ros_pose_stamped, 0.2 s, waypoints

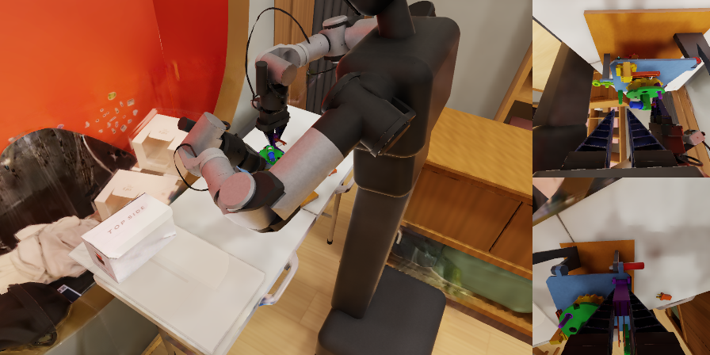R 350 -52 143, 8 -4 -100, -37 -93 1, 22. L 275 114 200, -24 -66 -71, 94 -34 0, 24. Camera -172 843 942, 38 -62 -68, -85 -53 0
right_pose: {position: {x: 0.3498, y: -0.0517, z: 0.1434}, orientation: {x: 0.981, y: -0.187, z: 0.043, w: 0.012}}
right_gripper: {position: 0.0220}
left_pose: {position: {x: 0.2750, y: 0.1141, z: 0.2000}, orientation: {x: 0.758, y: 0.529, z: -0.313, w: 0.220}}
left_gripper: {position: 0.0241}

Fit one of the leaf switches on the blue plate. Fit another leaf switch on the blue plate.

right_pose: {position: {x: 0.3463, y: -0.0514, z: 0.1410}, orientation: {x: 0.978, y: -0.183, z: 0.098, w: 0.020}}
right_gripper: {position: 0.0000}
left_pose: {position: {x: 0.2748, y: 0.1140, z: 0.1997}, orientation: {x: 0.758, y: 0.529, z: -0.313, w: 0.219}}
left_gripper: {position: 0.0243}
